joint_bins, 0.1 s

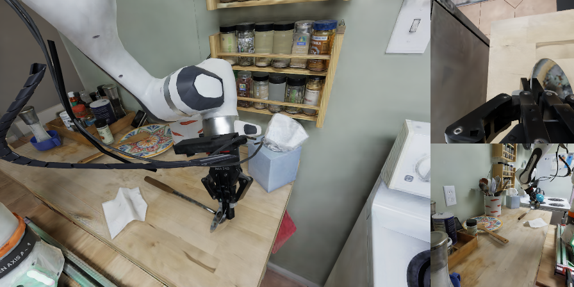R joints -24 14 -15 -128 -36 123 -11, 296 -397 101, -51 -31 -80, -3 94 -34, 7. Camera 34 -547 513, 69 44 -58, 48 -87 -8

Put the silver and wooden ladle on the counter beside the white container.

128 129 128 128 129 128 128 0
